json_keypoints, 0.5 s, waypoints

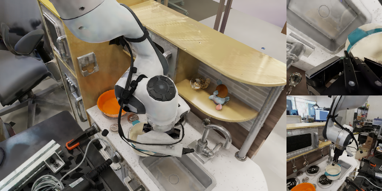R 554 22 95, 21 18 -96, -66 75 -1, 4. Camera 211 -333 777, 43 58 -69, 81 -59 0
{"arm": {"points": [528.8, 0.9, 210.8, 562.2, 13.1, 95.6, 546.5, 31.1, 95.4]}}

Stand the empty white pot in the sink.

{"arm": {"points": [536.9, -116.4, 200.5, 573.0, -114.3, 85.6, 566.0, -95.5, 85.5]}}
